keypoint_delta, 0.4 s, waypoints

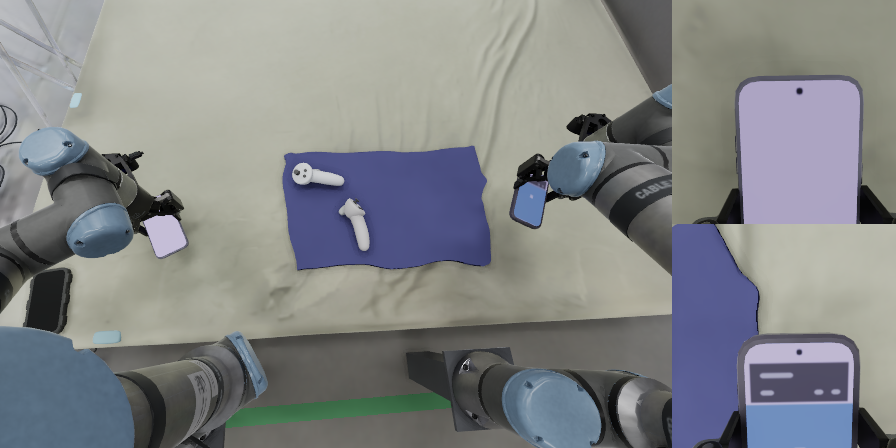R 489 607 316, -10 100 3, 91 10 -39, 76. L -400 679 247, 0 100 0, 87 0 50, 78. Camera 756, 3 94 35, 100 -4 0

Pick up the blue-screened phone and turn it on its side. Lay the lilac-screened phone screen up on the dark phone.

R384464498447451507377493541 L360500410476500472524500528
